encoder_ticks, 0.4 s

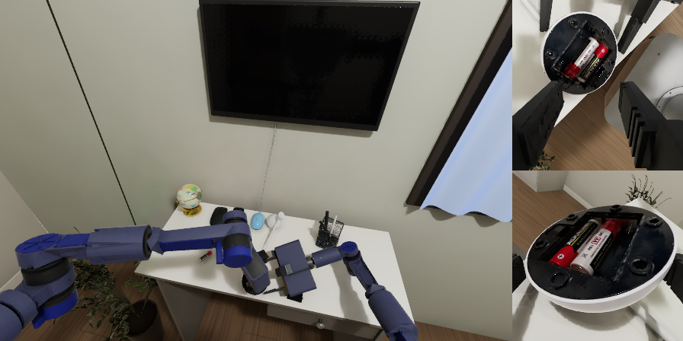R joints -70 91 88 -51 69 88 -137, 462 -42 44, -12 93 -35, 85 27 44, 79. L joints 20 94 0 -79 -62 80 -25, 428 -4 123, 15 -12 -98, -86 -51 -7, 32. Base. Camera 40 -3 783, 80 -2 -60, -2 -100 1
1255,3085,3051,1465,2828,3049,486,79,2280,3123,2048,1151,1348,2955,1761,32,0,0,2048

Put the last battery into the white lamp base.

1255,3085,3051,1465,2828,3049,486,66,2340,3141,1971,1170,1415,3008,1282,32,0,0,2048
